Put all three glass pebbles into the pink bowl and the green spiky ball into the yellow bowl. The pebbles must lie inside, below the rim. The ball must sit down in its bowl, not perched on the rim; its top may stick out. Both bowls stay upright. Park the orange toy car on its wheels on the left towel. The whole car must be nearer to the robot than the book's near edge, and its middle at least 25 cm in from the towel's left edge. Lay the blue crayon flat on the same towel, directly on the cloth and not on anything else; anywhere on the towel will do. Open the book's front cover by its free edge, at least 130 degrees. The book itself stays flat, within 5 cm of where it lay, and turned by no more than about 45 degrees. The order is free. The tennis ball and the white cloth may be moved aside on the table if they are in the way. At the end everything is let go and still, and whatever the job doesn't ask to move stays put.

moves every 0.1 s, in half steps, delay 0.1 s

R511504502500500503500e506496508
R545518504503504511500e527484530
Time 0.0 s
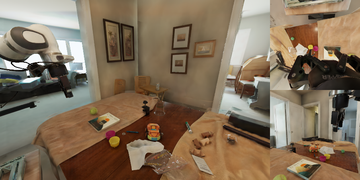C517 R416551382528595487438528574088e352454286

R599540502508508524500e559470560
R668568489515516533500e601458591
R729602458520524540500e646454613
R680588462515518533500e627464593
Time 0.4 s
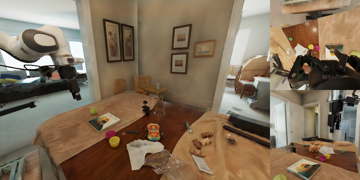C517 R430555380519598491440519578088e357452291

R699612426518524530500e654474590
R713630381518530525500e674488579
R666598403515524516500e635496557
R679620344512530514500e656508549
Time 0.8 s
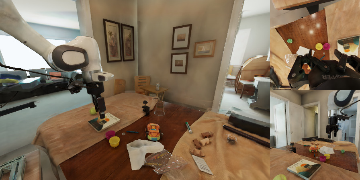C517 R460572366504600497450504587088e377448302

R669632302509532508500e664522535
R627600342506524505500e625520520
R613606313500524503500e626528513
R587594327497522500500e611530507
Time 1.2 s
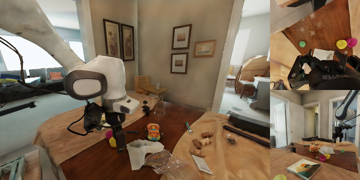C517 R482589338499600501465499593088e397449306

R565574356499516499500e588528499
R543548406499510499500e559520498
R528522461
R520504496
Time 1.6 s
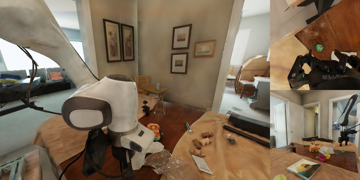C517 R489600316498600499473501596088e408452307

R516496506
R514494508
R510496507
R507498504
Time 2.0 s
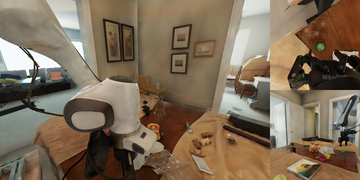C517 R491600316499600499473501596088e410453307

hold
hold
hold
hold
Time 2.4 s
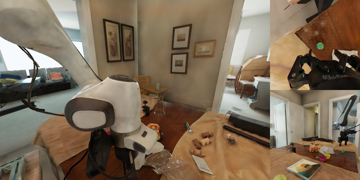C517 R492600317500600500473500596088e410453307

R504522496500500500468
R508542494500500500468
R507570493500500500470
R505590494500500500481
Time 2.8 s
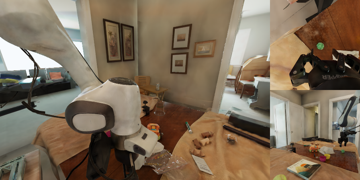C517 R492604316500600500473500596065e414455308

R504578496499500501491
R504560496
R507538495
R508518497500500500460
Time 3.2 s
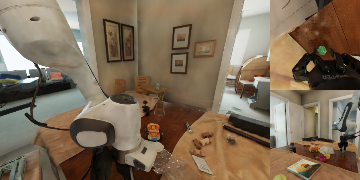C517 R492615316499600499473501596056e421459310

R507504495503500500460
R504498496503500500460
R501496496501500499460
R501496496500500500467
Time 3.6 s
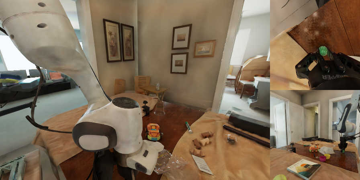C517 R493616316499600500473500596028e423460310

R500498497500500500472
R500498497500500500472
R500498497500500500472
R500498497
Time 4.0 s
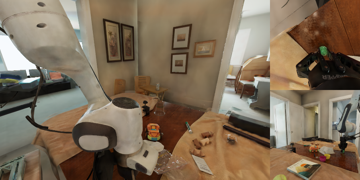C517 R493616316500600500473500596028e423460310

R500498497
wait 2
R499482499
R499468499
R499434499
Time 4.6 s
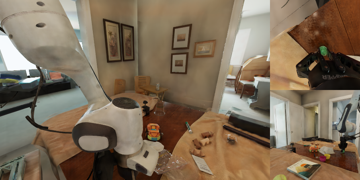C517 R493615316500600500473500596028e423459310

R496406499
R490384496
R486374498
R481404496500506503490
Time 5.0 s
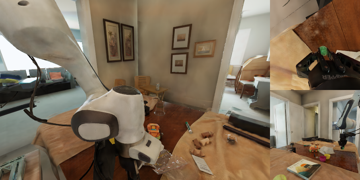C517 R495603316501600500471500596028e415455308

R479440499499506504490
R476474500499506504490
R474494498497504506490
R476502500497504506490
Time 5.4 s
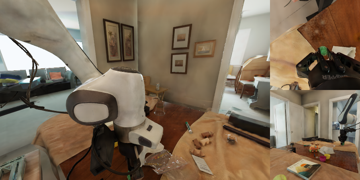C517 R495595316502600501471499596028e408452306

R479500499499504504490
R483498501
R489496500
R494494500
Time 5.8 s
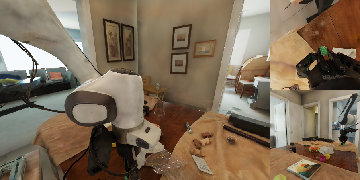C517 R493596316500600500473500596028e407452306

R497494500
R500496500
hold
hold
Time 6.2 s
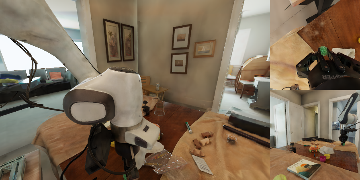C517 R493595316500600500473499596028e406451306

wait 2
R496504537499494501490e505502510
R480510628497478500490e505504530
R442516740497458500490e502506557
R446516714500464500490e505506551
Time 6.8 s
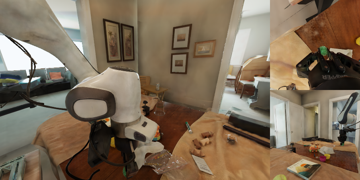C517 R490595328500600499465500594028e405451308

R407522757500456500490e502510562
R387526744500454500490e501512564
R391526707501458499490e504512558
R429522639503474500490e509512541
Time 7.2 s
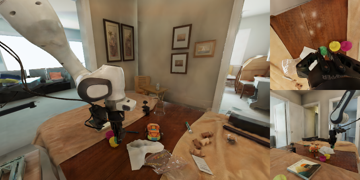C517 R472596366499600499443501582028e403452315

R477518566504488498490
R514516521
R526514507
R522514509
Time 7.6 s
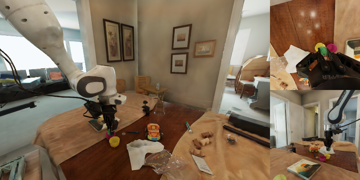C517 R466597373499600499440500580028e402452318

R519514512
R516512512
R510510509
R506506508
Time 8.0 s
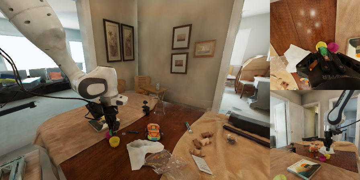C517 R469598373500600500440500580028e404453319

R502500504
hold
R497496500
R496496499
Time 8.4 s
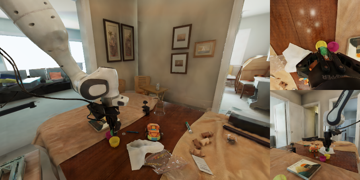C517 R470599374500600500439500579028e405453320

R497496497
R497496497
R497496497
R497496497
R497496497
R497496497
R497496497
R497496497
R497498497
R496498496
R496500496
R496500496
R497500497
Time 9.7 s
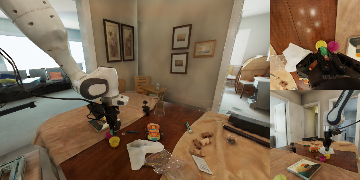C517 R470598374500600500439500579028e405453319

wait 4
R500530503
R503558506
R505572507
R510570509
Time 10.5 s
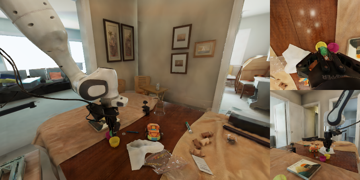C517 R468601374499600500439499579028e405453320

R513560509
R515540511500500497520
R517524511500500497520
R519516512498498496520
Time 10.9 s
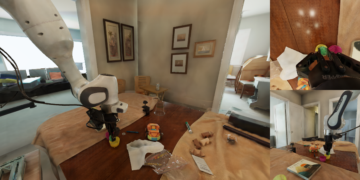C517 R467607373498600500439499579031e410456323

R519512512498498496513
R519514512
R517514511
R515514511
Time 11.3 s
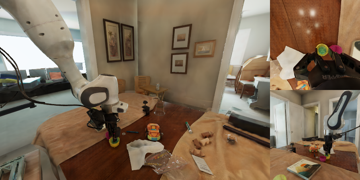C517 R468607374498600500438499579048e410456323

R510512509
R505510507
R502504504
hold
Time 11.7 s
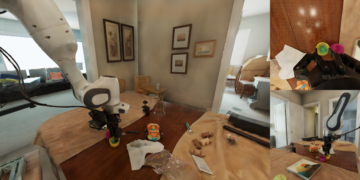C517 R470609375499600499438500579048e412457325

R499496499
R499476499
R497456497
R496432496500500500485
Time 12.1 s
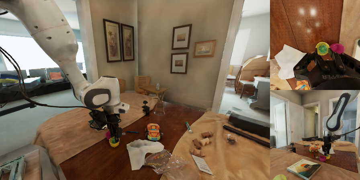C517 R470609375500600499439500579048e412457325

R490412491500500500485
R484424488500500503488
R481444488
R477468487
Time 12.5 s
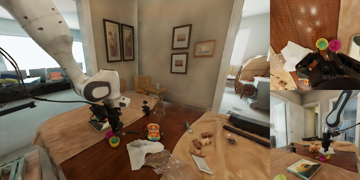C517 R473600376502600500439501579032e408455322

R474486487500500506500
R474492487499500507500
R474492487499500507500
R478490491
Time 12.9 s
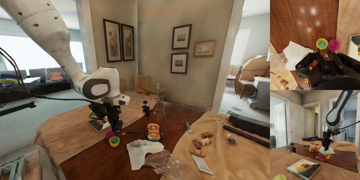C517 R472599375501600500440501580032e406454320

R486490495
R493492496
R498496496
hold
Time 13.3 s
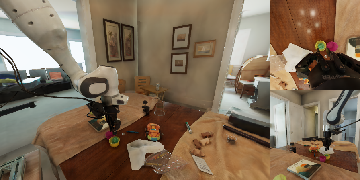C517 R469597375499600500439500579032e404453319

R504502498
R503502500
R503502503
R502502504
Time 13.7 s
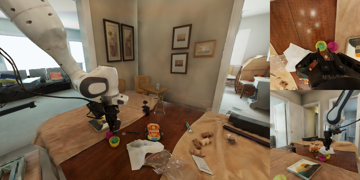C517 R469597374499600500439500579032e404453319

R502502504
R503502503
R503502503
R503502503
R503502503
R503502503
R503502503
R503502503
R503502503
R503502503
R514502499500502500500e509504502
R551500492500508500500e524510506
R604498476501516501500e548518507
R664496450501524501500e575532507
R716498416503530503500e602546504
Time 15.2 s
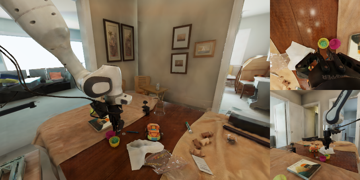C517 R479596372500600501444499583032e409455319

R751502378502534504500e623560499
R689510405500524503500e599552502
R692514383500524503500e605562496
R693516362499526501500e607570487
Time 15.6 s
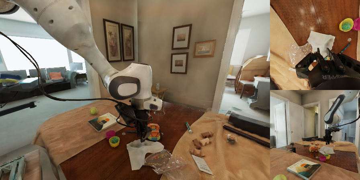C517 R508595356499600502457498590032e421460317

R705512322499530501500e611580474
R657510359499522501500e585564478
R643514349497520500500e582568473
R622514359497516500500e574566473
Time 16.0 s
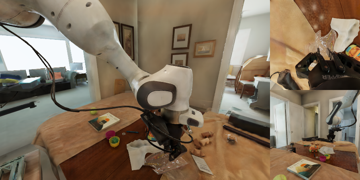C517 R534595331499600501471498596032e433468313

R608510365497514500500e564562475
R582508393497510500500e550552478
R553506437e532536489
R529506478
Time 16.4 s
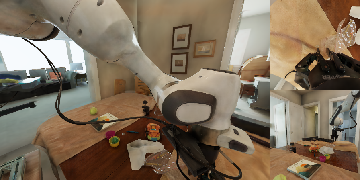C517 R548597310499600501479499598032e442475309

R516502501
R509500505
R504498504
R504500501
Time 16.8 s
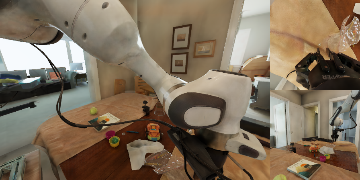C517 R550597310499600501479499598032e443477308

hold
hold
hold
hold
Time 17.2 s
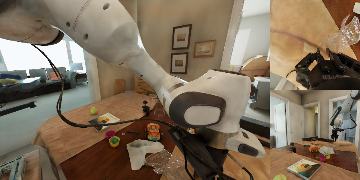C517 R550597311499600500479500598032e444478309

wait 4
R500504500
R500510500
R500516500
R501520499
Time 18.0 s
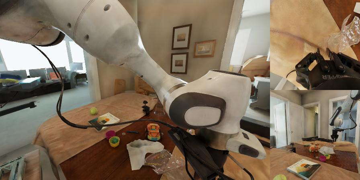C517 R550598310499600500479500598032e444478309

R503522500
R504522498
R507522498
R510522498
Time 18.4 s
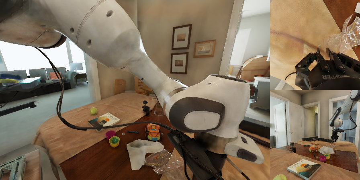C517 R549600310497600500478500598032e445479309

R511522497
R513524498
R513518498500500494500
R513518498501500493500
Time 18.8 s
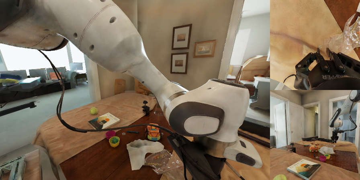C517 R549604310497600500478500598032e446481309

R513518498501500493500
R513520498501500493500
R511522497
R511524497
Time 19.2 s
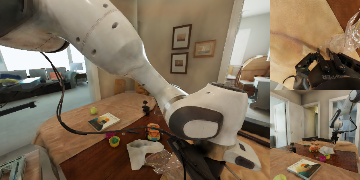C517 R549606310497600500478500598032e447482310

R511524497
R511524497
R511522497
R511522497
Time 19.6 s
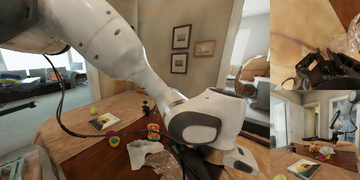C517 R549609310497600499478500598032e448483310

R513522495
R514518497
R514518497
R513518498
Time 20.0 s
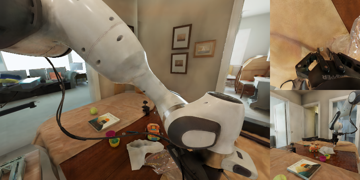C517 R549612310497600499478500598032e449485310

R511520497
R511518497
R511512497
R513508498
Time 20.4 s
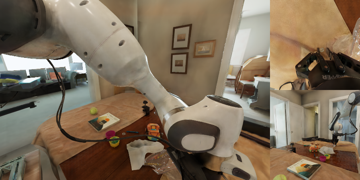C517 R549614310497600499478500598032e449486310

R511504500
R511502500
R511504500
R507506498
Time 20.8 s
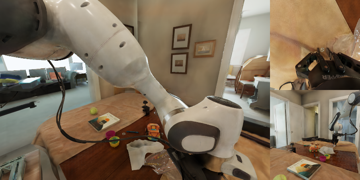C517 R550614309498600499478501598032e450486310

R503508500
R500510503
R499508507
R499508507
